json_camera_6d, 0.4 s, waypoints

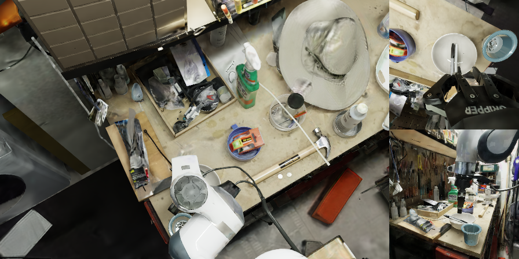R -22 179 1162, -4 15 99, -61 78 -14, 36. Camera 1273, 0 -30 -95
{"arm": {"position": [-0.022, 0.179, 1.162], "rotation": [0.789, 0.611, -0.063, -0.613, 0.777, -0.143], "gripper": 0.036}}

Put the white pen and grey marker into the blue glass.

{"arm": {"position": [-0.023, 0.137, 1.182], "rotation": [0.799, 0.600, -0.040, -0.590, 0.770, -0.243], "gripper": 0.036}}
